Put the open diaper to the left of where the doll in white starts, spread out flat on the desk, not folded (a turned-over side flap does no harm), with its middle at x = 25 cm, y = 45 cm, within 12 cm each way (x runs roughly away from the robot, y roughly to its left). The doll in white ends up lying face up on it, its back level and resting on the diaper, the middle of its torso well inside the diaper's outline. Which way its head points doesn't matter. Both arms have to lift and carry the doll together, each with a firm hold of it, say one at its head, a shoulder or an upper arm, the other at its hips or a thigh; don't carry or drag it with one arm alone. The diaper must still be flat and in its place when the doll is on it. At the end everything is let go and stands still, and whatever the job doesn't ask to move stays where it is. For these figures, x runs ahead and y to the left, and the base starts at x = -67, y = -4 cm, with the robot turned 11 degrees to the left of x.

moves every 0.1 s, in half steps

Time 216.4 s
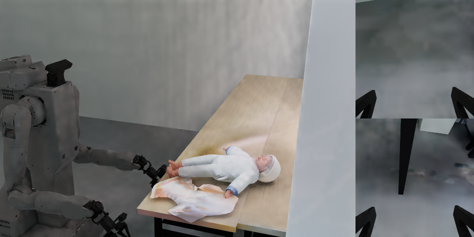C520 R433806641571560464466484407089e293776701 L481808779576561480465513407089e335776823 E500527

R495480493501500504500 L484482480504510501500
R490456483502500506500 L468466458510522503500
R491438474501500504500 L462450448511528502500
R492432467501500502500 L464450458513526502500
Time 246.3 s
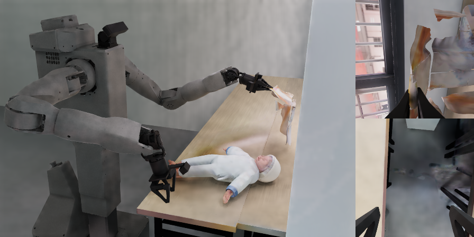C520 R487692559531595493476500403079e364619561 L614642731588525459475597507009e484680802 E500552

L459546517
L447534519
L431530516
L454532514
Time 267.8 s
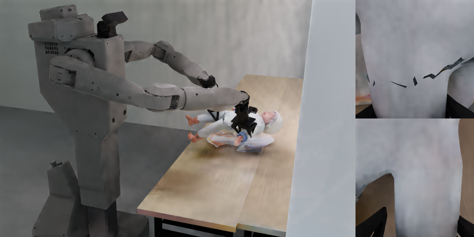C520 R580693707521594527575502434063e472630644 L550690752522588458465467412053e469619855 E500552

R516508575 L521508584
R516512575 L520514584
R515516571 L518516581
R509540554 L513542566
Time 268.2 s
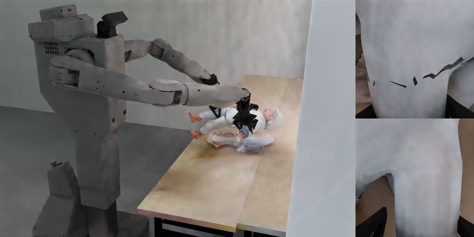C520 R584694720522594527575501434063e474630660 L554692765523587457465467413053e464617859 E500552

R503564539 L507566549
R496578518 L501576527
R491576505 L497570516
R495560498 L498558507
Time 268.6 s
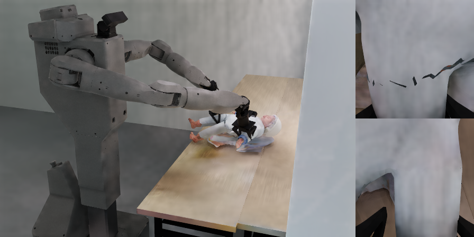C520 R584706725521594528576502435063e473634671 L554703770523588458466467412053e463619859 E500552

R499532496 L500534506
R499526496 L500528506
R500526500 L499530509
R497530499 L497534510
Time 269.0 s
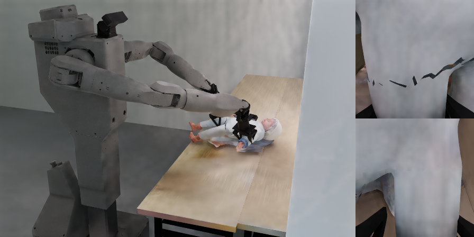C520 R584710724522594528575502434063e473636674 L555708769523588458466467412053e465620857 E500552

R495524498 L497526510
R494522502 L497522510
R498520501e496520512 L499522509
R499520498 L499524509
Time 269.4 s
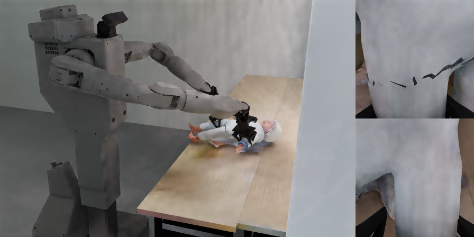C520 R584712724522594527576502434063e472637676 L554710769523588458466467412053e465621857 E500552

R496528499 L499528509
R494530500 L498528511
R496522499 L497522510e496520501
R497516499 L500518511
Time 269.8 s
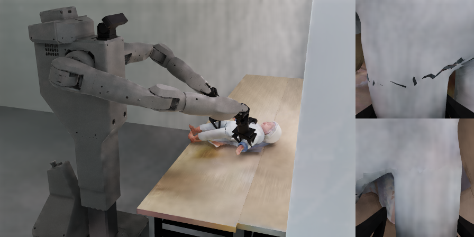C520 R584714724522594527575501434063e472640677 L555712769523588458466467412053e465624857 E500552

R496514499 L500514511
R494512502 L497514510
R494512500 L497514510
R494512500 L498514511
R496512499 L496512508
R496510501 L498510507
R496510499 L500508506
R496510499 L500506506
R497508499 L501504504
R498508501 L501504504
R497506499 L501504502
R497506499
R500504500
R499504503
R498504501
R500504500
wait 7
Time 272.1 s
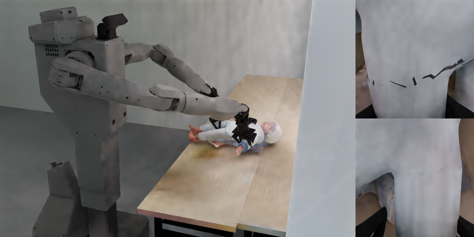C520 R584715724522594527576501435063e472640677 L555713770523588459466468412053e465624857 E500552

R499504498500500500518 L500502500500500500524
R500504500500500500518 L500502500500500500524
R500502500500500500516 L500502500500500500521
R499502503 L496502495500502500505
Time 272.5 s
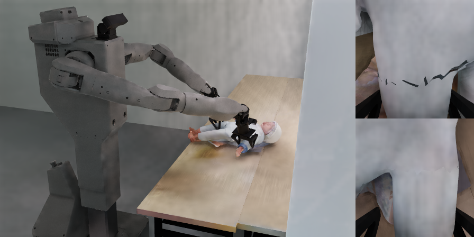C520 R585715724522594526576500434078e472640676 L555713771524588460467468411074e464624857 E500552

L495502493
L497502492
L500502494
R490466491 L489468510
R483430481 L481436530
R479404465e507476366 L481414547
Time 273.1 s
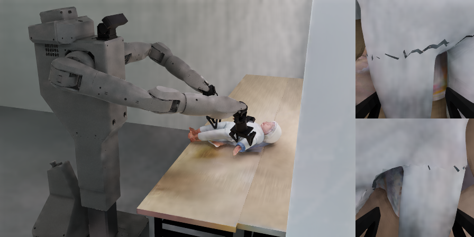C520 R581711724521594526576501435078e472639668 L551707772521589459465468412075e461621860 E500552

R483388447e513438364 L495404557
R485392435e515404369 L502414559
R483398429e511386381 L502424559
R483404421e502392391 L515432565
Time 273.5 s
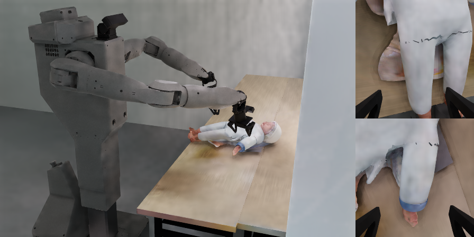C520 R577694716521594527576502435078e474626647 L551691783522589459465468412075e453614865 E500552

R480408414e493400396 L526432572
R492438435 L520460550
R504472463 L510484522
R501502496
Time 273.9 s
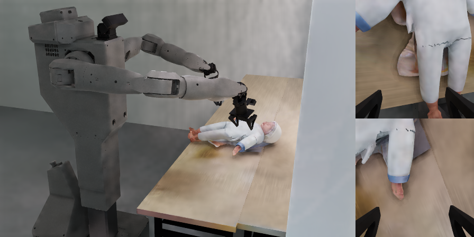C520 R577682704524594526575500433078e473614634 L555682792524588460466469411075e450611867 E500552

R490514514 L498504494
R493510511 L498506494
R496506506 L499506496
R497504503 L499504496
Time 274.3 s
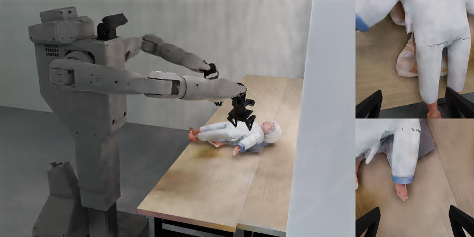C520 R576684706523594526575500434078e473615635 L555682791524588460466469411075e450611867 E500552

R499504503
hold
hold
hold
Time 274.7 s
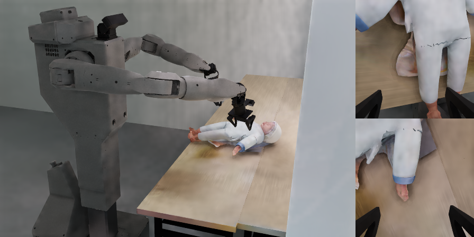C520 R576684706522594526575500434078e473615635 L555682791524588460466469411075e450611867 E500552

R499504498
hold
hold
hold
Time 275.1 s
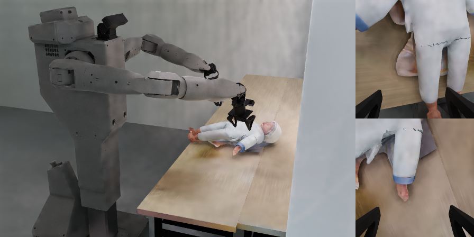C520 R576684706522594526575501434078e473615635 L555682791524588460466469411075e450611867 E500552

hold
hold
hold
hold
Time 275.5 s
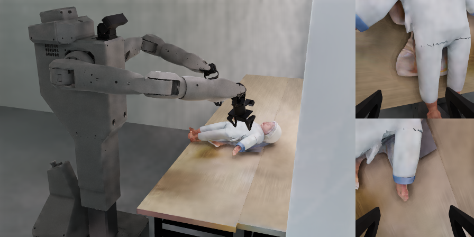C520 R576684706522594526575501434078e473615635 L555682791524588460466469411075e450611867 E500552

done
